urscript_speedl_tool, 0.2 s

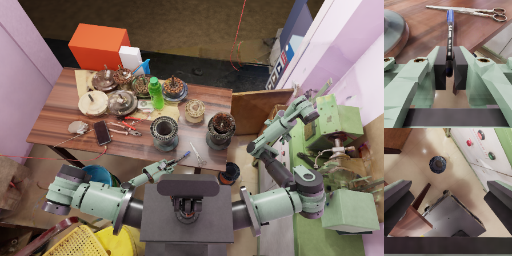R 470 1142 552, 1 100 1, 70 -1 -71, 75. L -78 1316 449, 63 55 55, 65 1 -76, 7. Camera 1345, 2 89 46, 100 -2 0

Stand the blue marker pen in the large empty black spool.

speedl(in_tool([0.000, 0.000, 0.000, 0.00, 0.00, 0.00]), a=5) # right
rq_move(0) # right
speedl(in_tool([0.157, 0.005, 0.092, 0.29, -0.13, -0.07]), a=5) # left
rq_move(255) # left
